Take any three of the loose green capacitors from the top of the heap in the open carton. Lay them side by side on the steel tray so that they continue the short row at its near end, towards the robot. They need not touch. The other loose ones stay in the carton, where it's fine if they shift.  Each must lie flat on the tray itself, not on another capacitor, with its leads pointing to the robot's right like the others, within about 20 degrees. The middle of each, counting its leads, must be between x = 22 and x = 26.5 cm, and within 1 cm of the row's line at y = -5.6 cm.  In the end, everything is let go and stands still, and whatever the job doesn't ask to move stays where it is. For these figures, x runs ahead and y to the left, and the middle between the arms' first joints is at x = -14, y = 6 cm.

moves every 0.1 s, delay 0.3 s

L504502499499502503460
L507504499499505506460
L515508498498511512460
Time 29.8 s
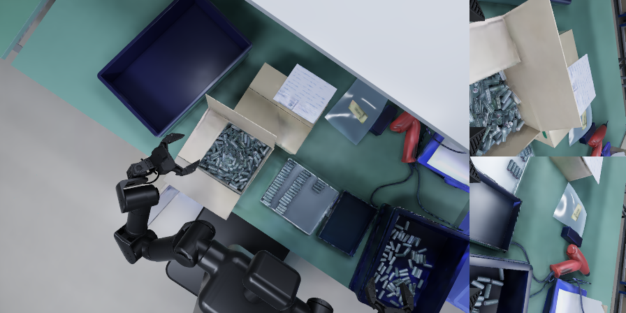C587 R644807155514559579598500483108e578819082 L462810276569558543554499416108e410813181

L521511496496515517460
L530516494497520524460
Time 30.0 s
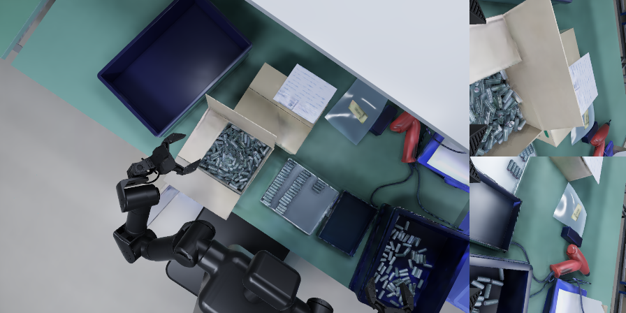C587 R644807155514559579598500483108e578819082 L463810276568560541552499415096e408812182

L534519493498524528460
L535523493501527530469
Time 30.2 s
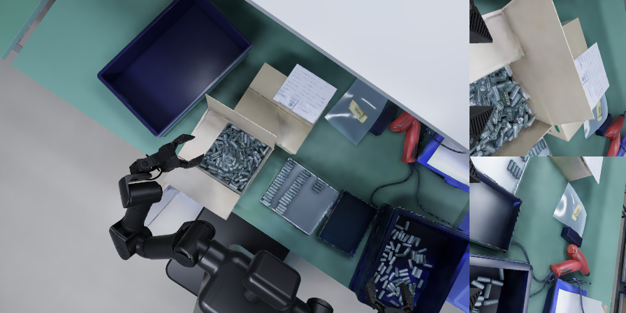C587 R644807155514559579598500483108e578819082 L466812276565568535545503411067e404807188

L533525494505527530482
L531529493509528529492
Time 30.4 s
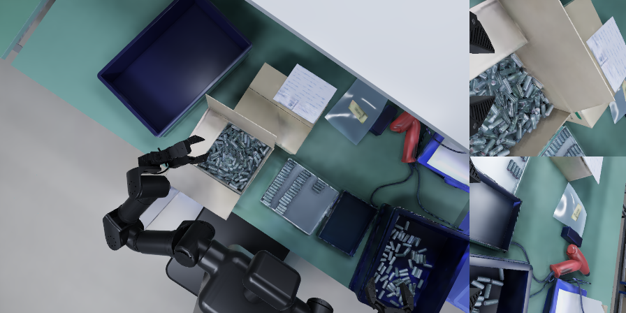C587 R644807155514559579598500483108e578819082 L473815275556579524529508405042e399797199

L528531493511529528500
L526531492513528525500
